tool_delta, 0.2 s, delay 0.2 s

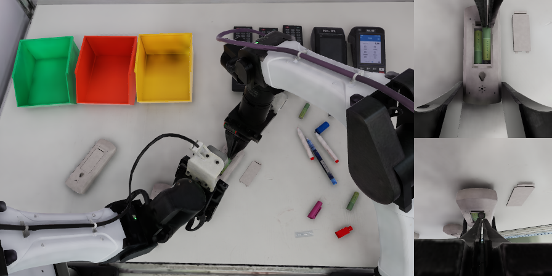R 34 659 271, -16 96 -23, 81 0 -59, 2. L -24 683 203, 49 56 67, 81 1 -59, 49. Camera 703, -3 91 42, 100 4 0

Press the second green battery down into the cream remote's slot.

R497501517496499503499 L500500500500500500481
